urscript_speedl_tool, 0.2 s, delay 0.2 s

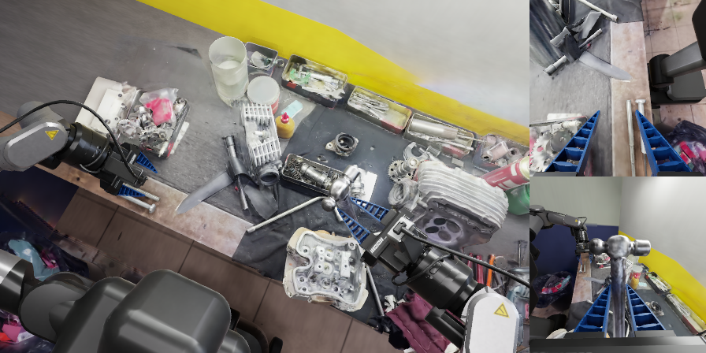R 158 716 148, -70 25 67, 67 -10 74, 26. L -297 929 257, 52 84 -16, -43 9 -90, 61. Camera 1004, 0 96 28, 100 0 0

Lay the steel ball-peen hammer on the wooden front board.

speedl(in_tool([0.152, -0.009, 0.128, 0.14, 0.65, -0.17]), a=5) # right
rq_move(255) # right
speedl(in_tool([0.000, 0.000, 0.000, 0.00, 0.00, 0.00]), a=5) # left
rq_move(99) # left
